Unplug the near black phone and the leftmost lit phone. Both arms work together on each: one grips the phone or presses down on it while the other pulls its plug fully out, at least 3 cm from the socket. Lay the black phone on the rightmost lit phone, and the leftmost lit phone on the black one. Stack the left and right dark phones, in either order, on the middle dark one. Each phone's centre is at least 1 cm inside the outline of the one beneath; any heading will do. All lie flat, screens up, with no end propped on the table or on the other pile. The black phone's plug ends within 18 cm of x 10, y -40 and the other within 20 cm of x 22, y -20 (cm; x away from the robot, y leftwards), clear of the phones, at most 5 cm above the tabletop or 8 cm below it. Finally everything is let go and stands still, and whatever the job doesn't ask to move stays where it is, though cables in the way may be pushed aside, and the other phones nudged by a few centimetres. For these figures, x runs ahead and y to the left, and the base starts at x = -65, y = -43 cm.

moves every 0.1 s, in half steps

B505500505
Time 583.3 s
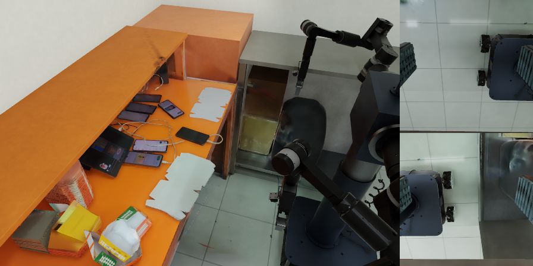C541 R642721596500600499535501594086 L572724388502600499532500595085 E500532

L499500504 B510501508
L499500504 B514501511
L499498503 B518501510
L499498503 B519502513
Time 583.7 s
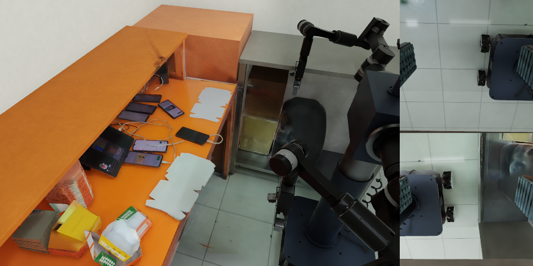C541 R639721596500600499534501594086 L570724388502600499531500595085 E500532

L499500504 B519502513
B519502513
B518502514
B518502514
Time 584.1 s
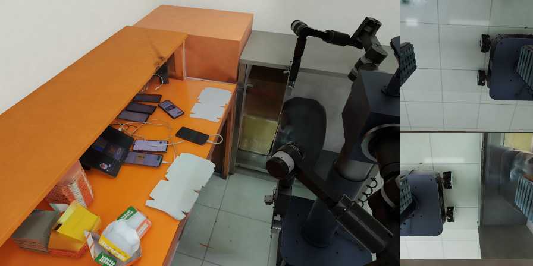C541 R629721596500600499531501595086 L567724386502600499528500596085 E500532

B518502514
B519502514
B519502513
B519502513
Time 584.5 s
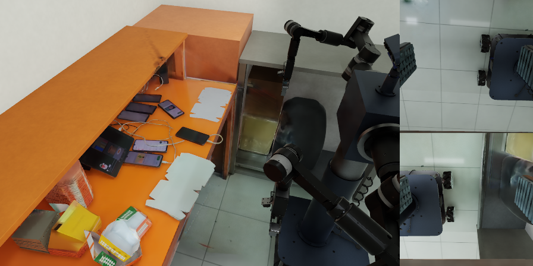C541 R621721596500600499528501596086 L565724384502600499526500597085 E500532

B519502513
B519502514
B519502514
B519502514
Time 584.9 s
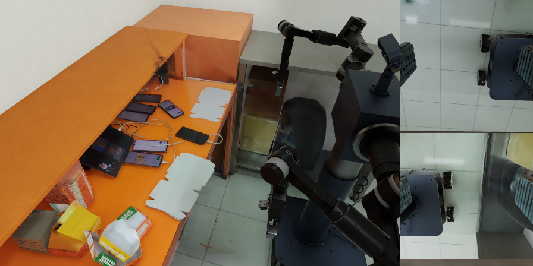C541 R613721595500600499526501597086 L562724382502600499523500597085 E500532

B519502514
B518502514
B518502514
B518502513
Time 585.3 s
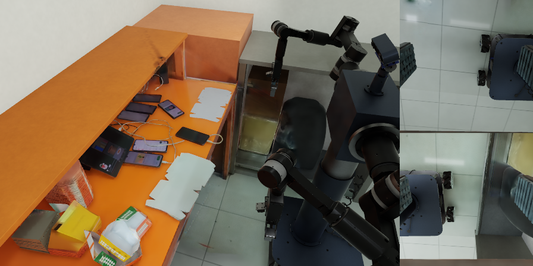C541 R605721594500600499523501597086 L559724379502600499521500598085 E500532

B519502513
B519502513
B519502514
B519502514
